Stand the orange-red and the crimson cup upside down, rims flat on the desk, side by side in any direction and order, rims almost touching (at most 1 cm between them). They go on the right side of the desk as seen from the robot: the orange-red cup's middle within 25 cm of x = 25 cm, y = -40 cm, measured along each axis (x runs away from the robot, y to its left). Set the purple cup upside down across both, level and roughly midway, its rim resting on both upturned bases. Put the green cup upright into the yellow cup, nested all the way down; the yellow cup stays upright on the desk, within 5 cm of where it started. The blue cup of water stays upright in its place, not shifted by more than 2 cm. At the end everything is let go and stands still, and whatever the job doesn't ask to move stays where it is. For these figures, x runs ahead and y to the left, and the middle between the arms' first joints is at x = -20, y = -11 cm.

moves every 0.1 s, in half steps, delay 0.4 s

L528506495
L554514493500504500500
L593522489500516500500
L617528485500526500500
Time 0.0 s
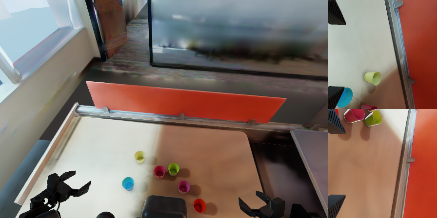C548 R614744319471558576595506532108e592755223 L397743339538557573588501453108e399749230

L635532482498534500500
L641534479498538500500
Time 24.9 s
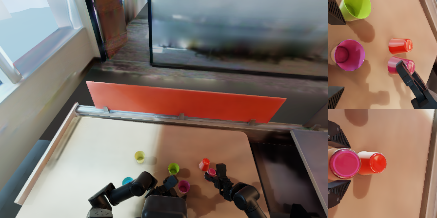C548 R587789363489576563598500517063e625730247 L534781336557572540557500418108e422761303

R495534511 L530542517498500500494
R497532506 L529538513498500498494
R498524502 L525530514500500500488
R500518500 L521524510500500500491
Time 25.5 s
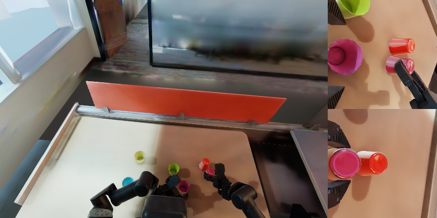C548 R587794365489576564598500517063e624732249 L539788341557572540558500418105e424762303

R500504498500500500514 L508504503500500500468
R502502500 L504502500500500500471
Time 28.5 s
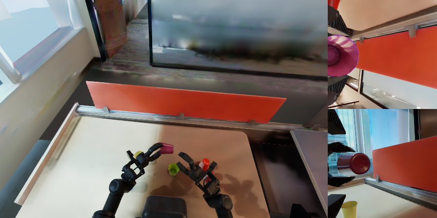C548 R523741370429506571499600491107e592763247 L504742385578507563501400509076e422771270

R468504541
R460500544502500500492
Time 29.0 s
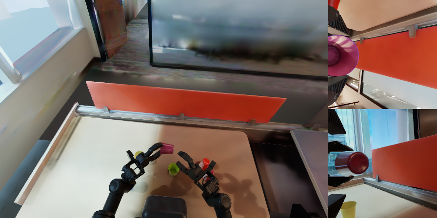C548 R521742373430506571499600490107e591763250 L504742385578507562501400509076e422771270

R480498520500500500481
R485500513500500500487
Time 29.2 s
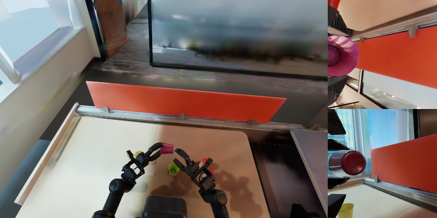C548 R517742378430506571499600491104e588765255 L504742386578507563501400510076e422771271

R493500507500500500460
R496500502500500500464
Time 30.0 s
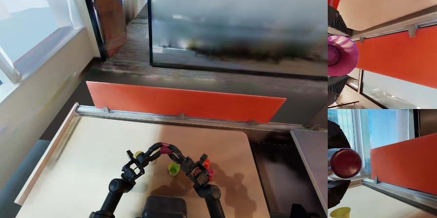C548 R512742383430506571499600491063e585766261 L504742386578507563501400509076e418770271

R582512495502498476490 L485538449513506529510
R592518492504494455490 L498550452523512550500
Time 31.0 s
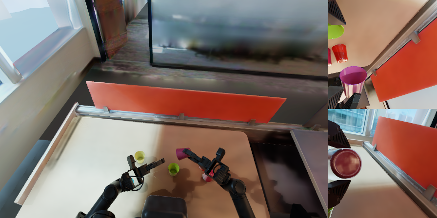C548 R542749379436540565551586498063e613747263 L505758369574534558554418479108e403763269

R590528492506490437490 L537544483529518558500e536508559
R582528493506490437490 L537542487529518556500e550512560
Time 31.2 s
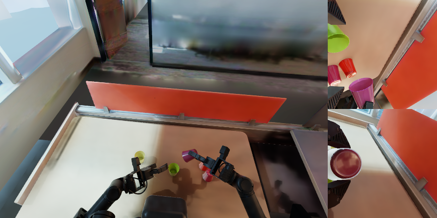C548 R552752378444553564569572502063e620738264 L507765366569543558568434468108e401762273

R567534490504488439490 L534538499524516546500
R561538490505488441490 L533540507517512537500
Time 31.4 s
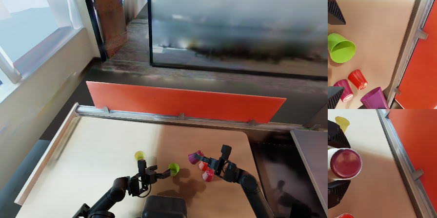C548 R565756377457565563587549507063e626729265 L511772363560554559580460456108e403762279

R545538492503492464490 L519524506510506519500
R532538493501496486490 L510508499503504506500
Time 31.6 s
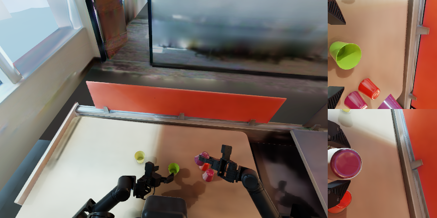C548 R574759376471572563595528511063e628724265 L514777362551559562584482448108e407763285

R518526494
R504510496 L498504500
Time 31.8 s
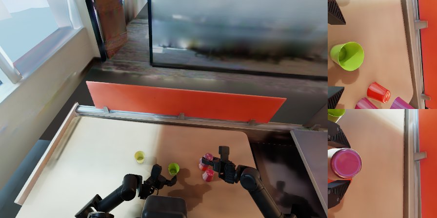C548 R579762376482575564598512514063e629721265 L516779362547561564583494445108e411763289

L498504500
L498504500
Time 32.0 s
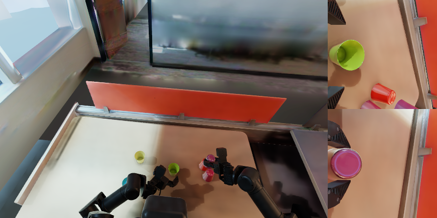C548 R583766375488576564599501517063e629720265 L518781362545561565582500443108e413764291

L498504500
hold
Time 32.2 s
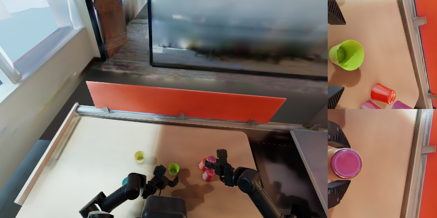C548 R585768375489576564599501517063e630721264 L518781362545561565582500443108e413763292

hold
hold
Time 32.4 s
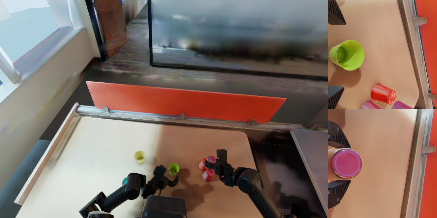C548 R585768375489576564599501517063e630720263 L518781362545562565582500443108e413763292

hold
R500516498 L512514517
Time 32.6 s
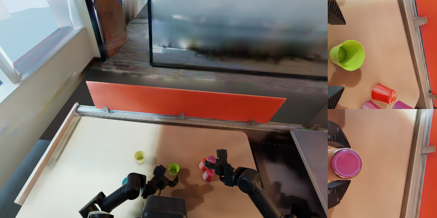C548 R585768375489576564599500517063e630720263 L518781362545562564582500443108e413763292

R502532498 L523530534
R502538498502502502490 L527534536498500500494
R500532498 L525532530498500500494
R500524496 L520524526500500498488
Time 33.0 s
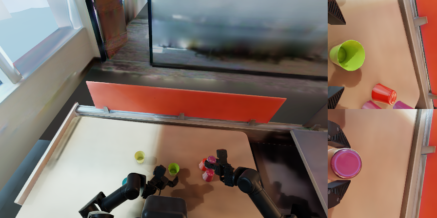C548 R585769375489576564599500517063e630721263 L519782364545562565582500443108e414763292

R500516498 L518522522500500500490
R500508500500500502514 L511514515500500500487
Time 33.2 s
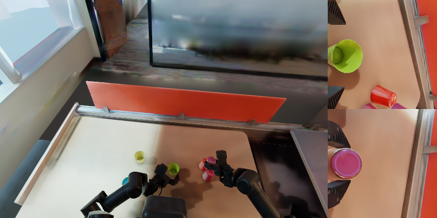C548 R585772375489576564599500517063e629722262 L521785367545562564582500443108e415764294

R500506500 L511508511500500500491
R502502502500500500524 L507506505500500500468
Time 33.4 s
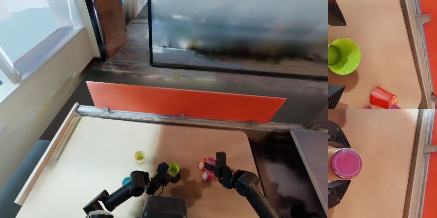C548 R585775375489575565599501516063e629723261 L523788370545562564582500443103e417764295

R502500502500500500517 L506502501500500500471
R503480492500500500521 L502500500500500500478
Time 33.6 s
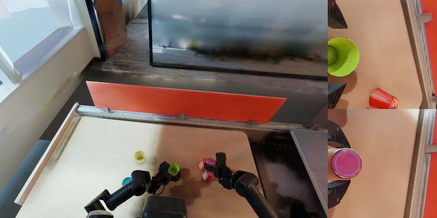C548 R585776374488575565599501516063e629724261 L524790372545562564582500443096e419764296

R506464481500502500514 L502498500500500500487
R509438467500500498519 L500474500500500500487
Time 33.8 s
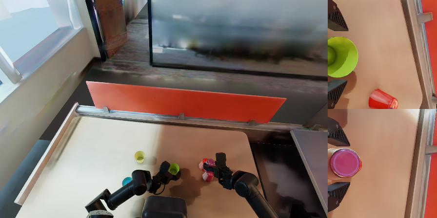C548 R585776374488575565599501517076e628724260 L525791373545562564582500443085e419764296

R510428455500500498513 L498448500500500498487
R514424457502500498509e501498470 L482408504502494498490e524506502
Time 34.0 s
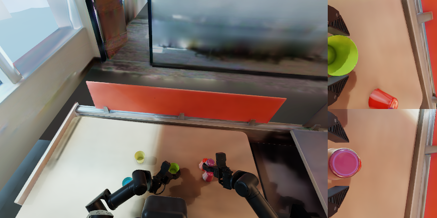C548 R585776374488575565599502517086e629724260 L525791373545562564582500443076e420764296

R512432457 L464388503502488498490e536510501
R511442467 L430392504504480496490
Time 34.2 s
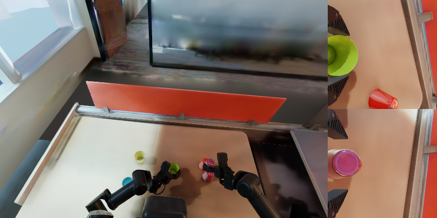C548 R585771372488575564599502516096e630722259 L525791373545562564582500443076e420764297

R508452475 L396410506504474498490
R505476486 L376446507502472500490
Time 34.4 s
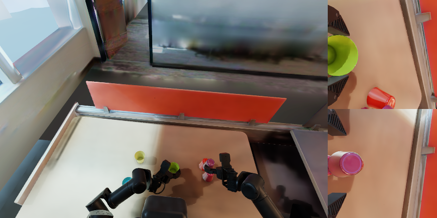C548 R586762365488576564599501517106e630720255 L523783372543563564583500444076e422764298

R504492496 L367472512502472500490
L377494515500474500490
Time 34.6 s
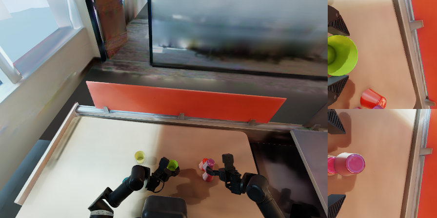C548 R587756362488576564599502517107e630720253 L518772372540562567586500449076e424765297

L393502518500476500490
L420506521500484500490
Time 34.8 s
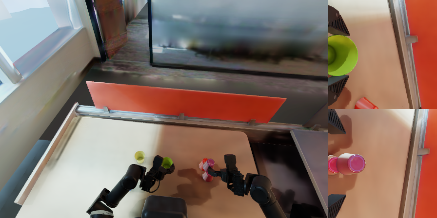C548 R587753360488575565599502516107e630720253 L509767373535562570589500455076e422765295

L440506524500490500490
L467502515
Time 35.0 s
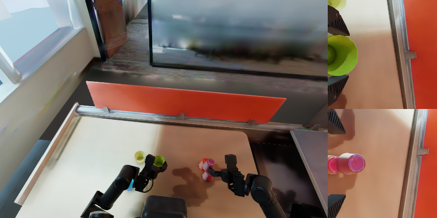C548 R588753360488575565599501516107e630720252 L496765374528562573593500464076e416764292

L486502505
hold
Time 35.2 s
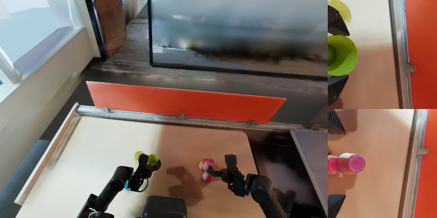C548 R588753360488575565599501516107e630720252 L486765376523562575596500471076e411764288

hold
L474502522
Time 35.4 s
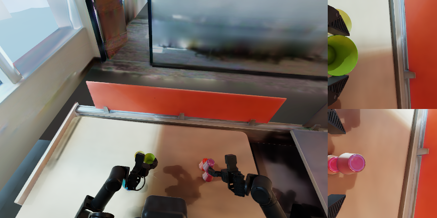C548 R588753360488575565599501516107e630720252 L481765378521561576596500473076e409763287

L450500545
L422498569
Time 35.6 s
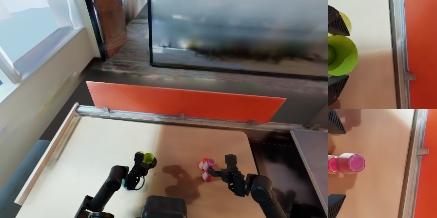C548 R588753360488575565599501516107e630720252 L481765379521561576597500474076e408762287

L413498580
L426520565
L448542545
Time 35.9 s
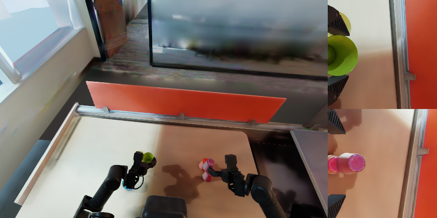C548 R588753360488575565599501516107e630720252 L478766381522562575596499473076e406761287

L479562516
L492568501
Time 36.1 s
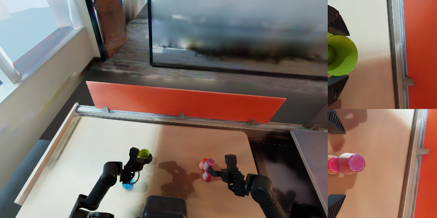C548 R588753360488575565599501516107e630720252 L471766388522562576596499473076e403759289

L503564492
L501558494
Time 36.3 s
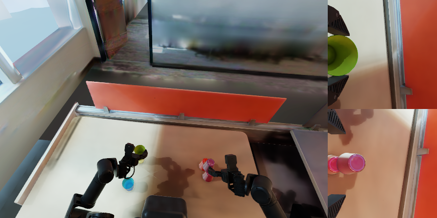C548 R588753360488575565599501516107e630720252 L464767395521561577597500474076e399757289

L502546496
L501540494
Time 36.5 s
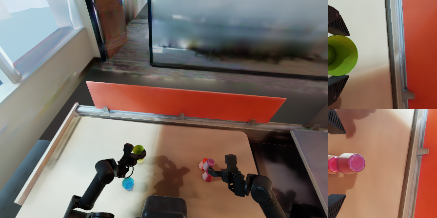C548 R588753360488575565599501516107e630720252 L462773397520561577597500474076e398757286

L500528496
L500522496e507508491
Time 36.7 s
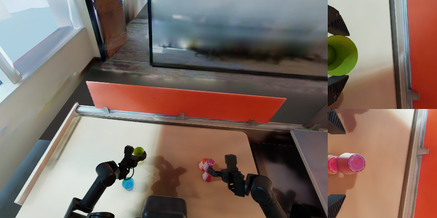C548 R588753360488575565599501516107e630720252 L462779396521561577597500474076e398757283

L500512498498500500514e508508495
L502508498498500500505
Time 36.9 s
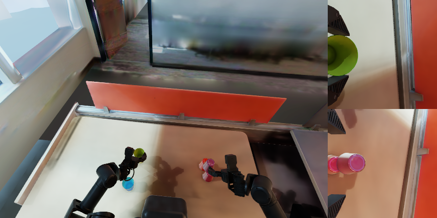C548 R588753360488575565599501516107e630720252 L462784396521561576597500474076e398758282

L500500500500500500513
L500498500500500500509
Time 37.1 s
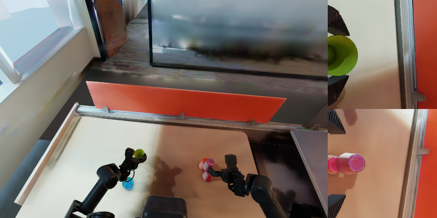C548 R588753360488575565599501516107e630720252 L462785396520561576597500474076e398758281

L497482490500500500507
L494466480
